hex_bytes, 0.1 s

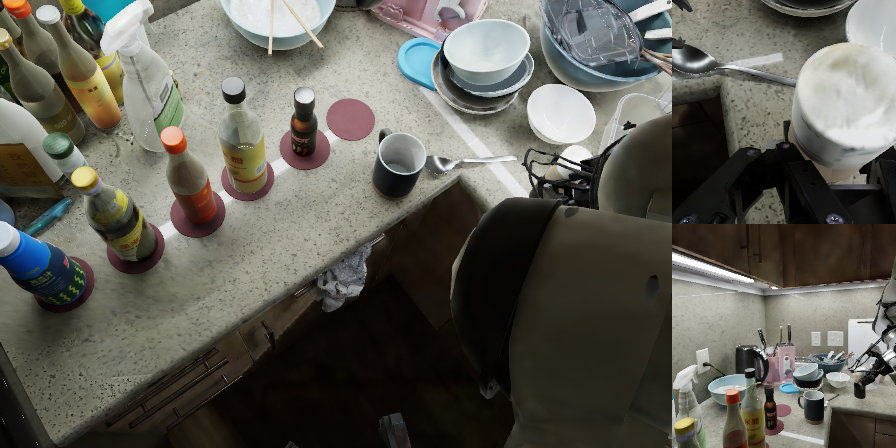R 426 767 405, -27 71 65, 92 0 38, 42. Camera 853, 7 92 38, 100 -7 0

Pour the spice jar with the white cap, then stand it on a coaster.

8078037FC800800800FB6
